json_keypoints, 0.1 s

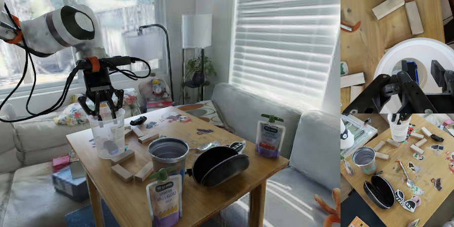R 429 126 117, -10 -41 -91, -97 24 0, 40. Camera 128 -458 398, 64 66 -38, 71 -70 -3
{"arm": {"points": [440.4, 174.3, 226.2, 457.7, 118.5, 117.2, 399.8, 132.8, 117.0]}}

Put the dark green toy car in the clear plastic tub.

{"arm": {"points": [456.1, 187.3, 276.8, 470.3, 130.8, 167.6, 412.9, 148.8, 167.4]}}
